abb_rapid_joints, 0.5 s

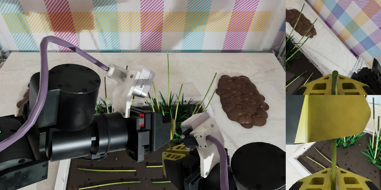R joints 69 46 33 -12 21 19, 167 -50 210, 65 65 -40, 66 -74 -14, 4. L joints -57 69 51 -2 10 -33, 198 -48 265, 36 -87 -33, -66 -49 57, 3. Camera -30 -1 585, 68 -1 -73, -1 -100 0
T_ROB_R: MoveAbsJ [68.8,45.8,33.0,-12.2,21.0,18.9], vmax, fine, tool0;
T_ROB_R: g_MoveTo 3.5;
T_ROB_L: MoveAbsJ [-56.8,68.8,51.5,-2.0,9.9,-32.9], vmax, fine, tool0;
T_ROB_L: g_MoveTo 2.9;

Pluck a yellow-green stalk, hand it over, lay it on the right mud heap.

T_ROB_R: MoveAbsJ [67.9,45.5,33.2,-12.7,20.3,19.2], vmax, fine, tool0;
T_ROB_R: g_MoveTo 0.1;
T_ROB_L: MoveAbsJ [-56.8,68.3,51.2,-1.0,9.9,-32.7], vmax, fine, tool0;
T_ROB_L: g_MoveTo 27.1;
